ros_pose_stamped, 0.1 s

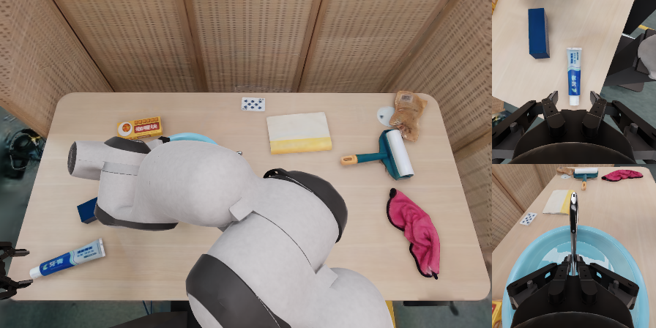R 490 60 99, 19 -62 -76, -97 -21 -7, 10. L 235 487 97, 12 -33 -94, -94 -34 0, 68. Camera 177 -84 899, 38 -2 -93, -4 -100 0
right_pose: {position: {x: 0.4900, y: 0.0598, z: 0.0989}, orientation: {x: 0.723, y: -0.597, z: 0.290, w: 0.193}}
right_gripper: {position: 0.0101}
left_pose: {position: {x: 0.2347, y: 0.4867, z: 0.0975}, orientation: {x: 0.807, y: -0.564, z: 0.144, w: 0.101}}
left_gripper: {position: 0.0679}

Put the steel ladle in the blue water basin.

right_pose: {position: {x: 0.4918, y: 0.0594, z: 0.0924}, orientation: {x: 0.717, y: -0.600, z: 0.297, w: 0.193}}
right_gripper: {position: 0.0000}
left_pose: {position: {x: 0.2346, y: 0.4867, z: 0.0975}, orientation: {x: 0.807, y: -0.563, z: 0.144, w: 0.101}}
left_gripper: {position: 0.0680}
